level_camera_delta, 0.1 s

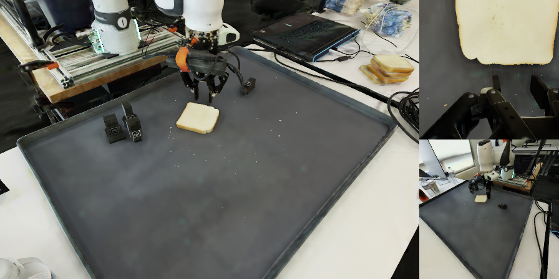R -6 452 615, 1 100 0, -96 1 29, 41. Camera 466, 2 72 70, 100 -3 0

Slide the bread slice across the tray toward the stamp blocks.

R504507495500501501499
